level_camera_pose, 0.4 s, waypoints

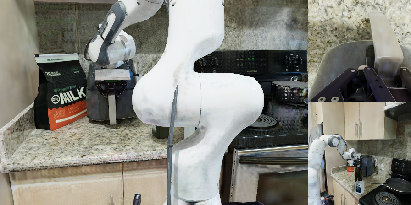R -193 265 1067, -5 96 28, -99 -1 -15, 31. Camera 398, 0 25 97, 100 0 0
R452566517495596528401499485031

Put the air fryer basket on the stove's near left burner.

R454564506496596527401500485000
